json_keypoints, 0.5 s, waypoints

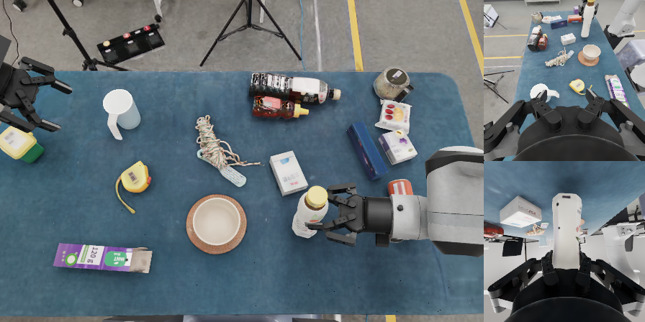R 321 -155 148, 8 95 -31, -99 12 10, 51. L 494 395 247, -2 -64 -77, -100 2 1, 84. Camera 160 0 844, 36 1 -93, 5 -100 1
{"right": {"points": [310.5, -268.8, 185.1, 355.8, -159.7, 143.9, 285.6, -150.9, 151.3]}, "left": {"points": [496.4, 471.8, 339.6, 441.9, 395.9, 247.9, 546.4, 394.3, 246.7]}}

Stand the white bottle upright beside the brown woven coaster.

{"right": {"points": [311.6, -246.2, 176.3, 331.7, -130.1, 148.4, 300.5, -128.7, 149.4]}, "left": {"points": [495.3, 472.9, 338.5, 441.7, 395.7, 247.3, 546.7, 394.9, 246.7]}}
